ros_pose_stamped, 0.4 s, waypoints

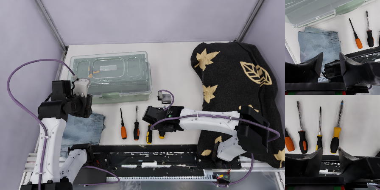R 158 -44 95, 54 6 -84, 1 -100 -7, 46. L 188 299 194, 54 -14 -83, -25 -97 0, 45. Camera -175 10 948, 50 4 -86, 1 -100 -4
right_pose: {position: {x: 0.1583, y: -0.0437, z: 0.0948}, orientation: {x: -0.960, y: 0.005, z: -0.279, w: 0.032}}
right_gripper: {position: 0.0463}
left_pose: {position: {x: 0.1879, y: 0.2986, z: 0.1937}, orientation: {x: 0.949, y: -0.120, z: 0.291, w: 0.037}}
left_gripper: {position: 0.0453}

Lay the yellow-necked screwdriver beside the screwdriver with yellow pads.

right_pose: {position: {x: 0.1579, y: -0.0807, z: 0.1635}, orientation: {x: -0.960, y: -0.075, z: -0.270, w: 0.007}}
right_gripper: {position: 0.0472}
left_pose: {position: {x: 0.1880, y: 0.2986, z: 0.1939}, orientation: {x: 0.948, y: -0.120, z: 0.291, w: 0.037}}
left_gripper: {position: 0.0457}
